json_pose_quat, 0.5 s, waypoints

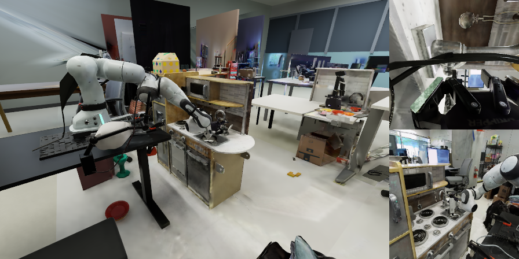R 850 -242 86, 97 -19 -13, 13 -1 99, 55. Camera -111 -1161 590, 53 76 -38, 82 -58 0
{"arm": {"position": [0.850, -0.242, 0.086], "rotation": [0.511, 0.575, 0.484, 0.417], "gripper": 0.055}}

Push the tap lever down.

{"arm": {"position": [0.853, -0.240, 0.084], "rotation": [0.507, 0.577, 0.485, 0.417]}}
